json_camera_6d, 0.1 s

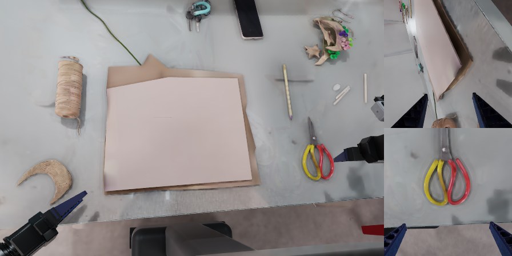R 408 77 652, -20 24 95, 98 0 20, 103. L -249 159 583, 60 -45 66, -48 45 75, 58. Camera 700, 20 -24 -95
{"right": {"position": [0.408, 0.077, 0.652], "rotation": [-0.045, -0.971, 0.234, 0.979, 0.003, 0.201], "gripper": 0.103}, "left": {"position": [-0.249, 0.159, 0.583], "rotation": [0.639, 0.767, -0.055, -0.481, 0.454, 0.750], "gripper": 0.058}}

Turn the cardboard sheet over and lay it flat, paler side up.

{"right": {"position": [0.408, 0.077, 0.653], "rotation": [-0.044, -0.971, 0.234, 0.979, 0.004, 0.202], "gripper": 0.103}, "left": {"position": [-0.262, 0.167, 0.535], "rotation": [0.640, 0.766, -0.060, -0.481, 0.459, 0.747], "gripper": 0.098}}
